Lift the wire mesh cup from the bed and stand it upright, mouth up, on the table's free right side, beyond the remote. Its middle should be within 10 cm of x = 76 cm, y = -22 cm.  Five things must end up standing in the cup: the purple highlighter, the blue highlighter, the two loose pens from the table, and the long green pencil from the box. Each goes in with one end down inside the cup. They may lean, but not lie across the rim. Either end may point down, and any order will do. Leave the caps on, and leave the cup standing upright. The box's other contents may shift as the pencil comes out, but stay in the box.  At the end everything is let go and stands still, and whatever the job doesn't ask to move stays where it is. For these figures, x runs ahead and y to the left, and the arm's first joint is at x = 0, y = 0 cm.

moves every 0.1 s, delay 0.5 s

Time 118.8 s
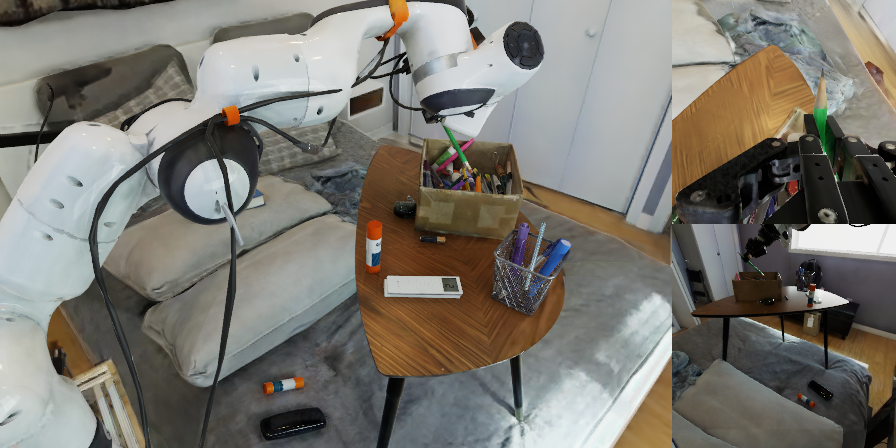C536 R553597484489560579591475532007e454563375

R501486468510511500494
R502490467510511500494
R506491463511513500494
R509490456512515501494
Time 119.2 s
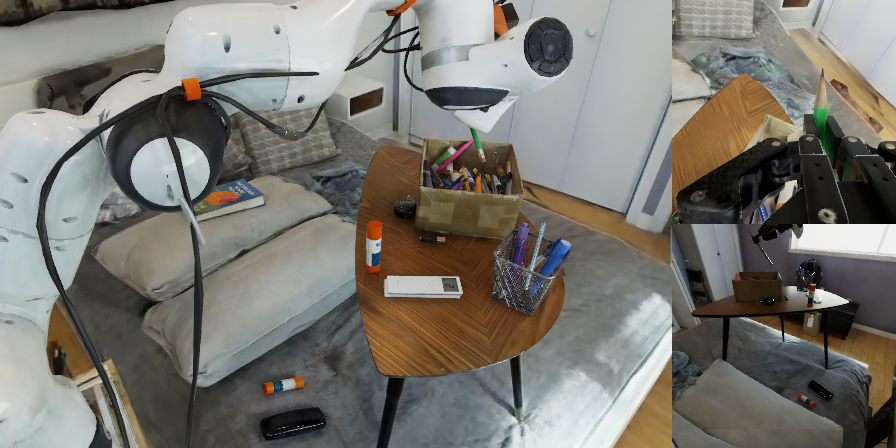C536 R558580469498547588596477515007e449552366

R507492464510512500494
R507494462510512500494
R508495460510514500494
R511497455512516500494
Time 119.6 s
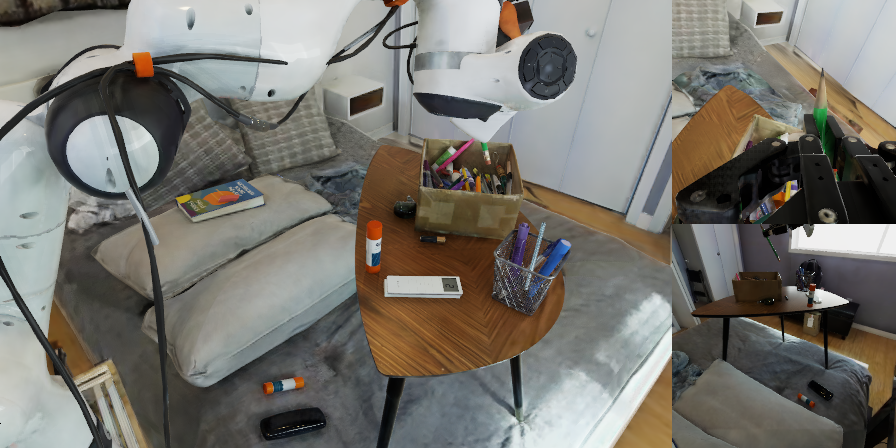C536 R560575458506539592597478503007e442544360

R508498464509513499494
R508499462509513500494
R509499459509514500494
R511499453511516500494
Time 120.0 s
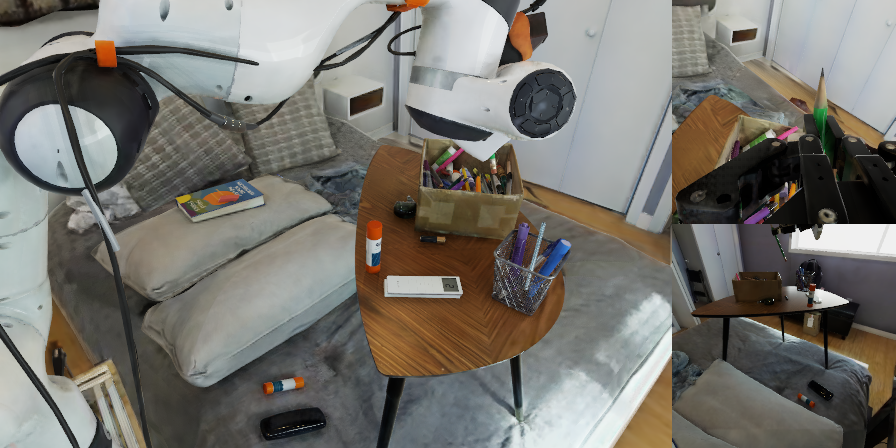C536 R563573447515530594598480491007e438540355

R508499463508513500494
R509500460508513500494
R510500458509514500494
R513500452510516500494
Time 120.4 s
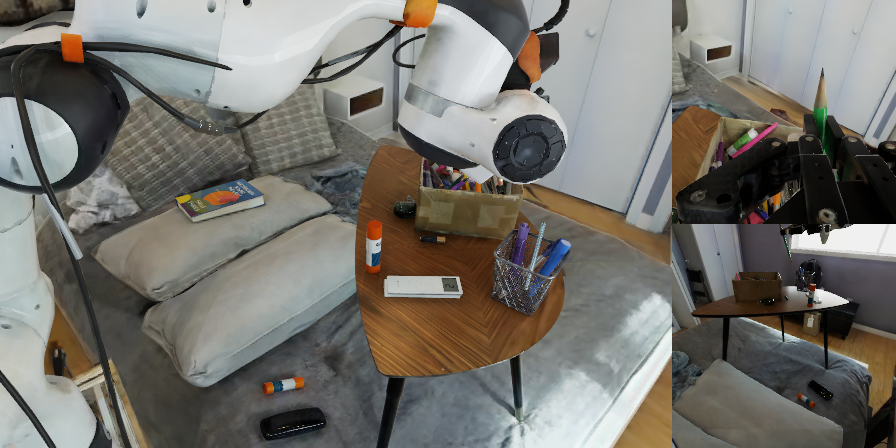C536 R566573437525522595596483479007e435537352

R510501461508513500494
R509502460508514500494
R509501461508514500494
R509501460508514500494
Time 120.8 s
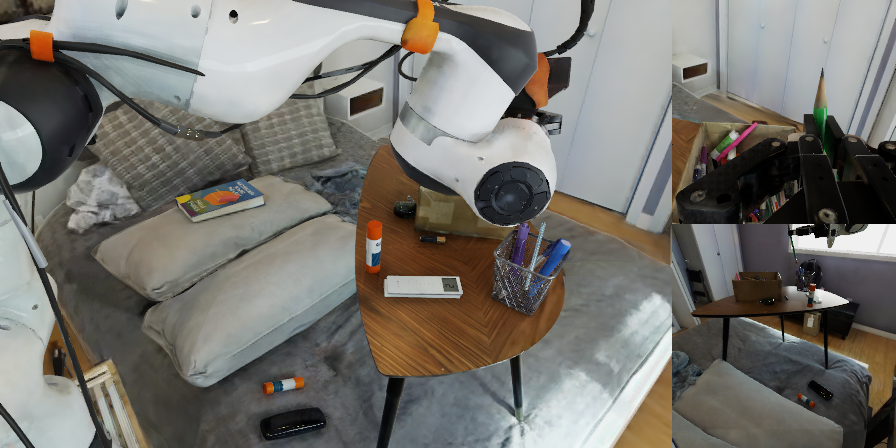C536 R569573426534514593594487468007e432535349

R508501464507512500494
R507501468506511500494
R506500473505509500494
R505499477504508500494
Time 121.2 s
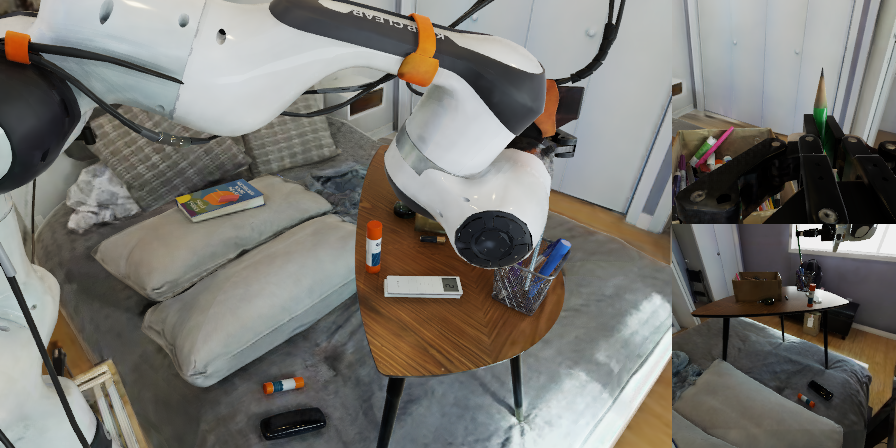C536 R572573415544506590590492457007e430534347

R505499479504508500494
R504499481503507499494
R504499483503507499494
R504499483503506499494
